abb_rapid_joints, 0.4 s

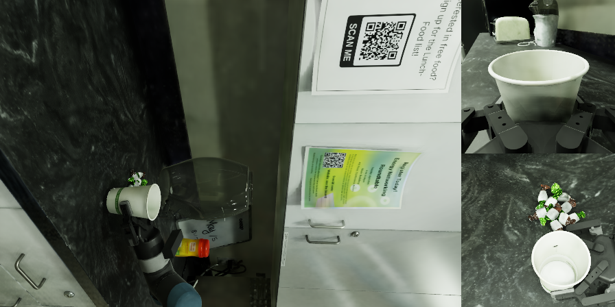R joints -223 -57 123 -114 -16 -134, 558 -8 63, 51 83 -21, 85 -52 1, 72. Camera 185 573 369, 67 -74 -9, 6 -7 100
MoveAbsJ [-222.5,-56.8,123.3,-114.2,-16.3,-133.9], vmax, fine, tool0;
g_MoveTo 72.5;

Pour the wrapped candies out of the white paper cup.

MoveAbsJ [-222.5,-55.8,123.3,-115.1,-16.4,-133.9], vmax, fine, tool0;
g_MoveTo 72.3;
